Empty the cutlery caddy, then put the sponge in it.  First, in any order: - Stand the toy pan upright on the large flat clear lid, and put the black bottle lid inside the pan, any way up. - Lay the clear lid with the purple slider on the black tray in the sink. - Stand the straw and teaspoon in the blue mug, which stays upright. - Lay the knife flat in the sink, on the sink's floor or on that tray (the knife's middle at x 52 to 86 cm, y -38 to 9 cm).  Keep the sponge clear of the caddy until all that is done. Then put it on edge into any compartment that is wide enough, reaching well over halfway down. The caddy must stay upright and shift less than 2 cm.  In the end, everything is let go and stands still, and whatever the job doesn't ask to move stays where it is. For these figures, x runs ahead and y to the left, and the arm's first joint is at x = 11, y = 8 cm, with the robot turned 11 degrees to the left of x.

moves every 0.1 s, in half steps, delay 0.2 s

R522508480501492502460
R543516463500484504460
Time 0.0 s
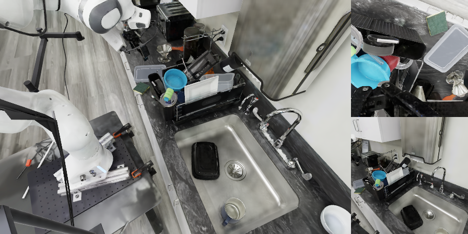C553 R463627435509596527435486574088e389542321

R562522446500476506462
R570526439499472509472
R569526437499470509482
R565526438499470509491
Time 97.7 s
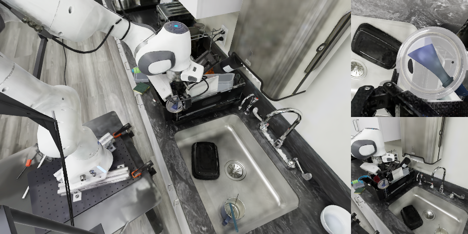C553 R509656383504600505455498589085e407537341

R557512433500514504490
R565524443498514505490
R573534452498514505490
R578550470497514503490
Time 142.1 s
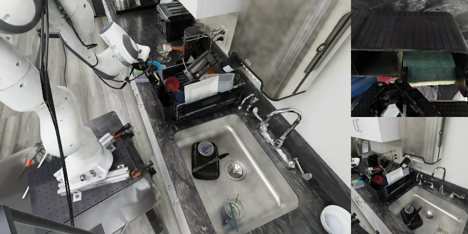C553 R476669442545588518461502592065e412537352

R510516518
R510512518
R509508516
R509506516
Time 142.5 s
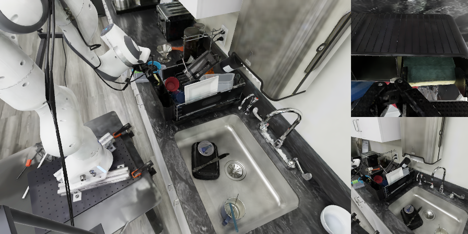C553 R476670442544588518461501592065e415538353

R509504516
R509504516
R508504514
R506506508
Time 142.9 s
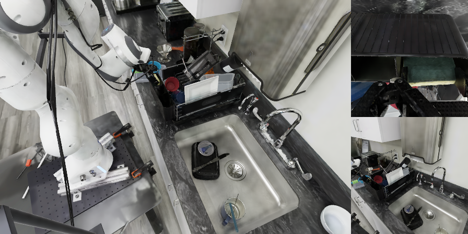C553 R477670443544588518460501592065e416538354

R502504506
hold
hold
hold
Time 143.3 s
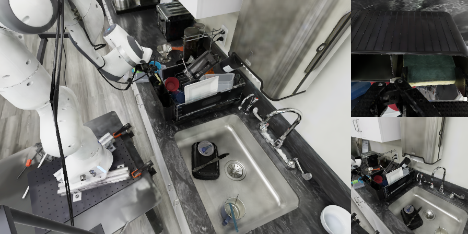C553 R477671445543588519460500592065e418538355

R500498496
R500498496
R500498496
R500498496
R500498496
R500498496
R500498496
R500498496500502500515
R500498496500502500515
R500498496500502500515
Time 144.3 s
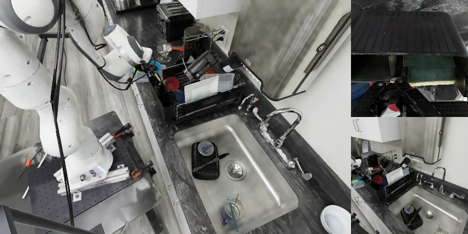C553 R477671445543588519460500592065e419538355

R500498496500500500510
R500498496
R500498496
hold
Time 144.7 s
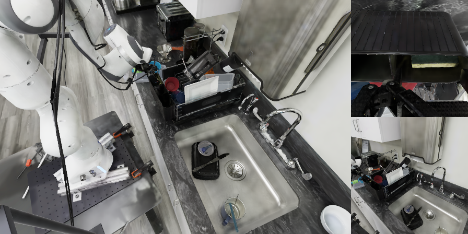C553 R477671445544588519460500592080e418538355

hold
hold
hold
hold
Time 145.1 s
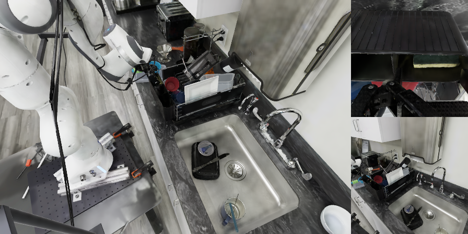C553 R477671444544588519460500592080e418538354

R497488503
R497476503
R494434500494498511500
R490402498491498519500
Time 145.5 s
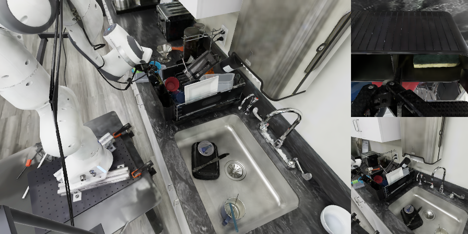C553 R478670444543588518461500592080e416538353

R485406495490496517500e428494441
R481414491487496516500e439496443
R476428490488494514500
R480458493489496509500
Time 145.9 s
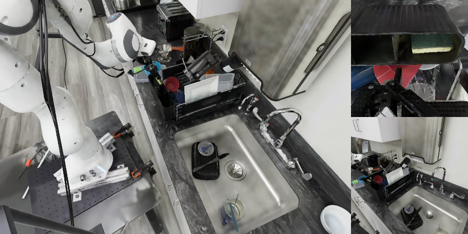C553 R478659445536592517462498593080e410537349

R487484495490496506500
R490500498492496506500
R491508499492498506500
R491508499491498504500
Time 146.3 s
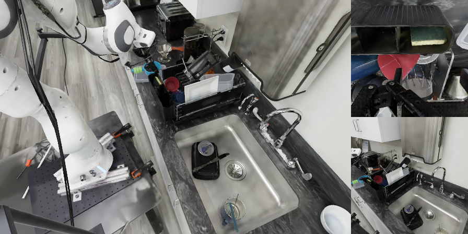C553 R477653444533593517461498592080e404537344

R489508500491498504500
R493506503493498503500
R496504506
R500504506
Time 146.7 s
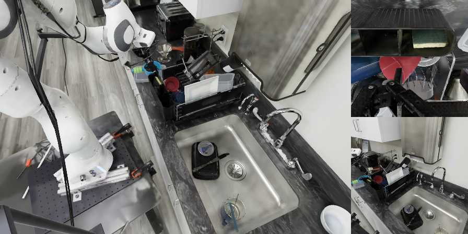C553 R476653443533593514461500592080e405537344

R502504504
R503504503
hold
hold
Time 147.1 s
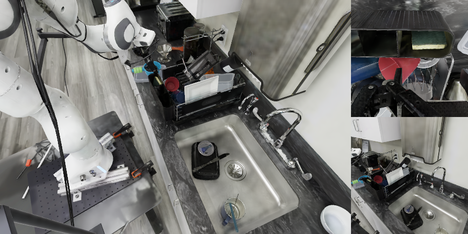C553 R476654444532594513460501592080e406537344

hold
hold
hold
hold
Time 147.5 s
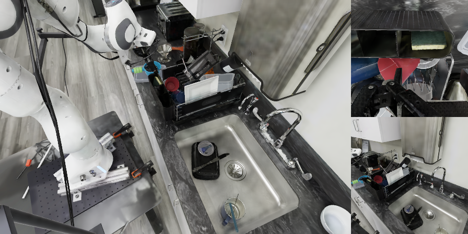C553 R476654444531594513460501592080e406537345

hold
hold
hold
hold
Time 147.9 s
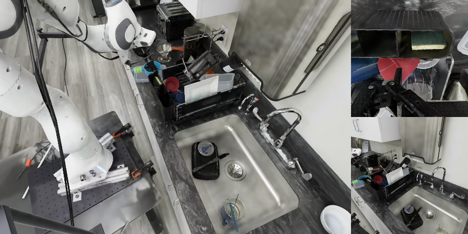C553 R476654444531594513460501592080e406537345

hold
hold
hold
hold
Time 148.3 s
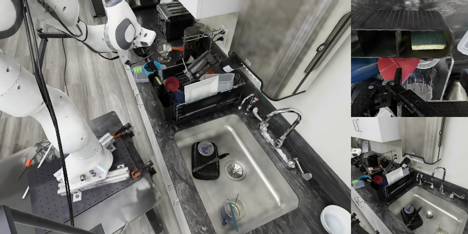C553 R476654444531594513460501592080e406537345

hold
hold
hold
hold
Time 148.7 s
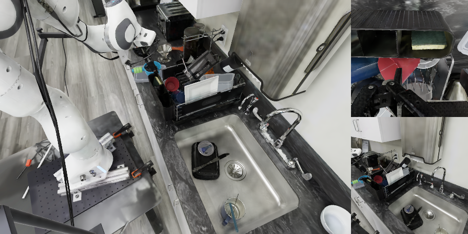C553 R476654444531594513460501592080e406537345

done
